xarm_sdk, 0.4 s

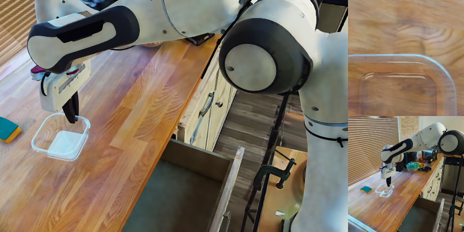R 653 -72 275, -4 24 -97, 12 -96 -24, 9. Camera 207 363 928, 22 -62 -75, -94 -34 0
arm.set_servo_cartesian([653.1, -72.1, 275.3, -165.9, 0.6, 7.1])
arm.set_gripper_position(86)

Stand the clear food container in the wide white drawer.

arm.set_servo_cartesian([653.0, -72.5, 275.6, -166.0, 0.1, 7.2])
arm.set_gripper_position(0)
